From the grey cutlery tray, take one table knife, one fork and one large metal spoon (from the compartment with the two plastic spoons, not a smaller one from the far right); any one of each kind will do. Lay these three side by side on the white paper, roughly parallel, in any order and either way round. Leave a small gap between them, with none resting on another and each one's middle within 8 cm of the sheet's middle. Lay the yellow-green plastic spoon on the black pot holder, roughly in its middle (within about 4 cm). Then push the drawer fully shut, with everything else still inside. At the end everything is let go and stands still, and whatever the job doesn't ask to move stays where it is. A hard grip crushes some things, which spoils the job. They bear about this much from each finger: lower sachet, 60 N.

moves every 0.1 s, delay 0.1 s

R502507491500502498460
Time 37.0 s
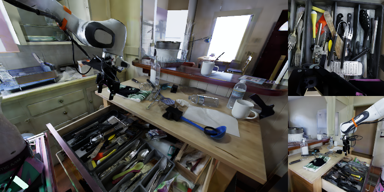C527 R450569385475596487421488560087e381461322

R503514483500504495460
R506523472501506492460
R507527462501508489460
R506526460501508489460
R505525458501509488467
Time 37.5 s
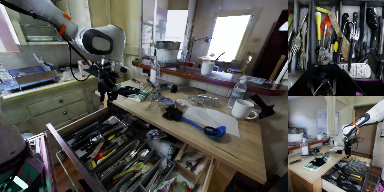C527 R452577379479597488423491563051e380461320

R505525459502509487476
R505525460502509487486
R504527460502509487495
R504529460501509487500
R505528461501508488500
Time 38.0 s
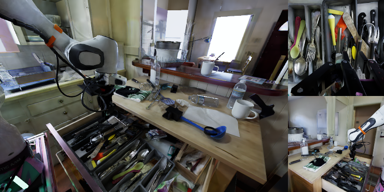C527 R455588366490599491429499571022e375461316

R505530463501508488500
R506531464501508488500
R506532466501508489500
R507535469501508490500
R508538471501507491500
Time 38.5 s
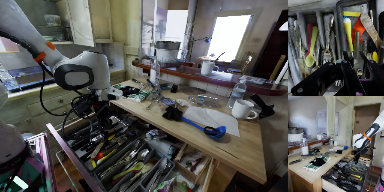C527 R457600353502600492437507577022e374461316

R509540473501507491500
R509540477501506493500
R508538482501505495500
R507534488501504496500
R506529492501503497500
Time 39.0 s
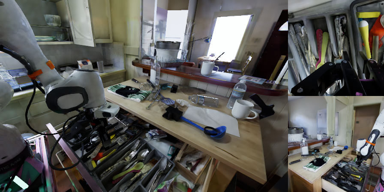C527 R459613344510599492443512581022e384461321

R505524495501503498500
R505516498
R507512500
R508510501
R508510501501501498500
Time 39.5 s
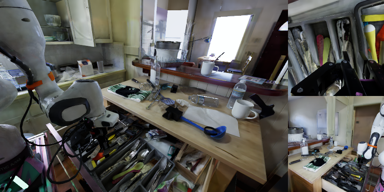C527 R459620341511599492445513582022e395463324

R508511501
R507511500
R507512500
R507509500
R507506499
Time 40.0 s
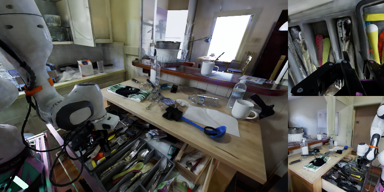C527 R460624341512599492445514582022e401464324

R506503499
R506501499
R505500499
R505500499
R504500499
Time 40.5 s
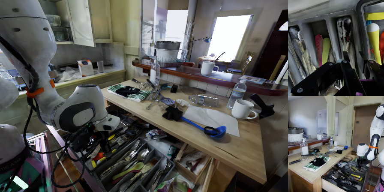C527 R461625341512599492445513583022e403465324

R503500499
hold
hold
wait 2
R500510500500500499500
R502520500
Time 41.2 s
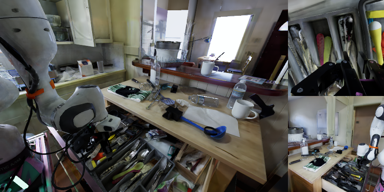C527 R462625341513599493446513583022e405465324

R503529499
R505534500500502501500
R506530503
R507527505
R507523506
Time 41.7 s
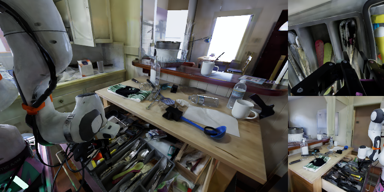C527 R461633339514599493447513584022e416470325

R507519505
R507514504
R507511504
R506509505
R505507506
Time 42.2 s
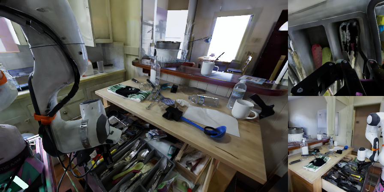C527 R462639339513599492447513584022e425475328

R505507506
R505508507
R505506507
R505504506
R504502506
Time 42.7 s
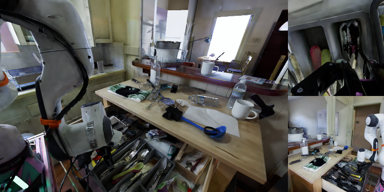C527 R463642339513599492447513584022e428477329

R504501505
R504500505
R503499505
R503499505
R502499504
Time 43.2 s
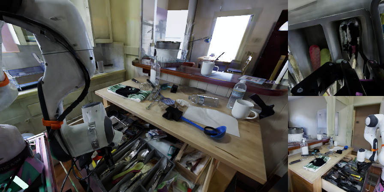C527 R463642339513599493447513584022e429478328

R502500503
R501500502
hold
R500500501499500500478
R500500501499500500478
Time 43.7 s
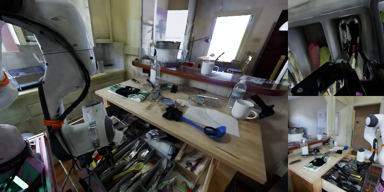C527 R464642340513599493447513584021e429478328

R499500501499500500482
R499501500499500500486
R499501500499500500486
R499501499499500500486
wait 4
R500493498
R500486497
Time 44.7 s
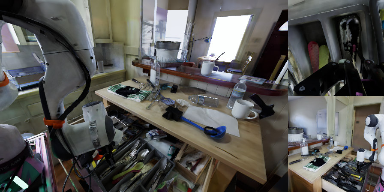C527 R464642341514599493447513584014e428478329

R500476496
R500467495
R499454494
R498444493
R495444491
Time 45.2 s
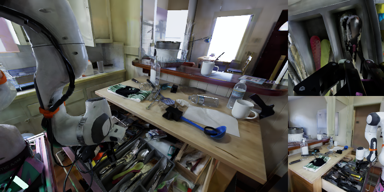C527 R466637342511599492448513585014e422474329

R493447491500498498490
R492461490500498498490
R494473490500498498490
R496483490500498498490
R499489491
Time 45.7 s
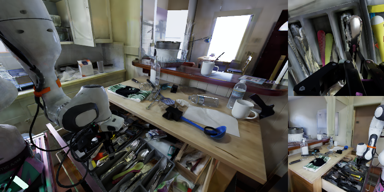C527 R464625342512599492448513584014e405465325

R501491492
R503491493
R503492494
R502493496
R501496498
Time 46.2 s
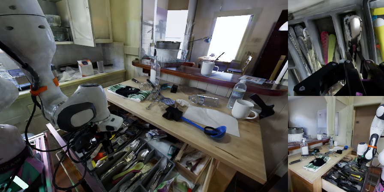C527 R464623340513599492447513584014e402464324

hold
hold
hold
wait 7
R503489501501502500490
R505476501502504500490
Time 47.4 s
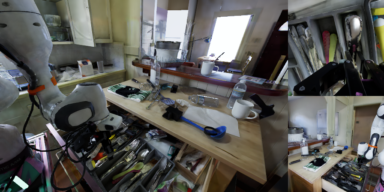C527 R464622339513599493447513584014e399464323

R508454501503506500490
R509434501505507499490
R510420504506508498490
R511413505508509497490
R518413507509511497490
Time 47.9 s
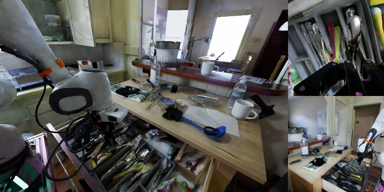C527 R469606339511599495456509589014e384461321

R523417510510512498490
R534426515510513499490
R543434519511514500490
R547451521510514500490
R549466522508514501490
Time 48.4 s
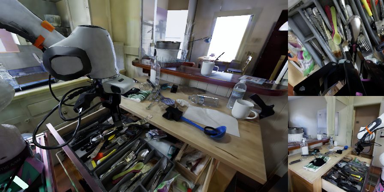C527 R479577343514599506471499596014e366462314

R549477521507514502490
R539489516504511503490
R541494517504511503490
R544497518504512502490
R549496521505513502490
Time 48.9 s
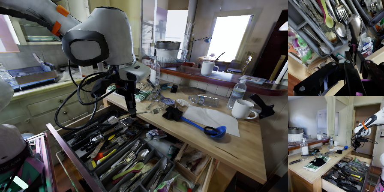C527 R492569349514598512483490598014e375461316

R542497517504510501490
R544500517504510501490
R547502518504511501490
R552502521504512501490
R545503516503510501490
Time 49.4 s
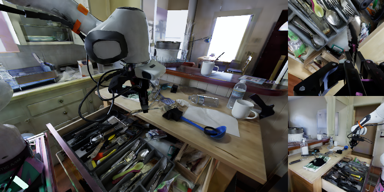C527 R504567357515597517493483598014e386461321

R547504517503510500490
R548504518503511500490
R553503521504512500490
R545503516503510500490
R547504517503510500490
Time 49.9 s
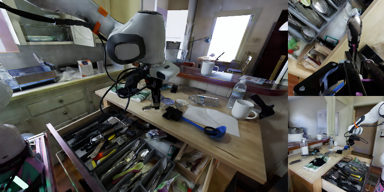C527 R517567364516596522503478597014e398463326

R549505518503511500490
R553504520504512500490
R545504516503510500490
R547505517503511500490
R548504519503511501490
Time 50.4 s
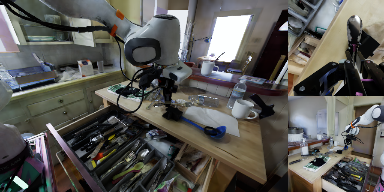C527 R531568370518595526512472595014e409467331

R552504522503512501490
R544504517502510501490
R545505518503510501490
R547505519503511501490
R551504522504512501490
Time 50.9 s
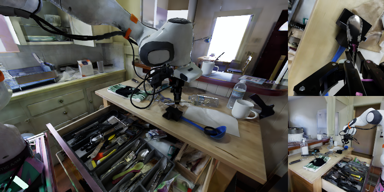C527 R544568377520594529521467592014e419473335

R543505517503510501490
R544506518503510501490
R547506519503510501490
R551505521504511501490
R544505517503509501490
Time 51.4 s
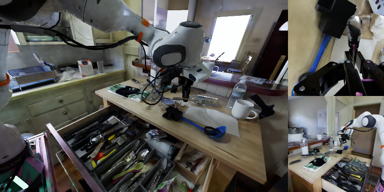C527 R557568384523592532531462587014e429480339

R545507517503510501490
R548508517503511501490
R552508519504512501490
R544508515503510501490
R545513516503509501490
